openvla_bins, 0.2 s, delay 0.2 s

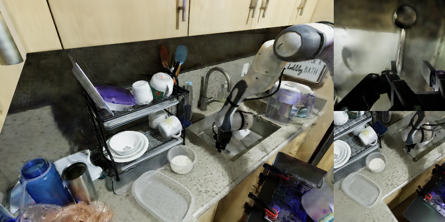R 335 239 995, -5 88 47, -76 27 -59, 39. Camera 659, -1 -85 -52

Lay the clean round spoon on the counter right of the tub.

126 142 138 128 130 129 119
